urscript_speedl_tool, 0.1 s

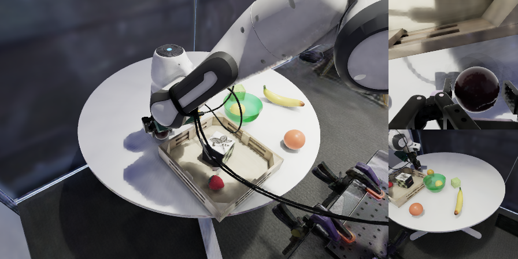R -113 585 558, -16 98 11, -88 -9 -47, 65. Camera 612, 1 71 70, 100 -1 0

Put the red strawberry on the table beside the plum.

speedl(in_tool([0.004, -0.002, -0.100, 0.00, 0.00, 0.00]), a=5)
rq_move(67)
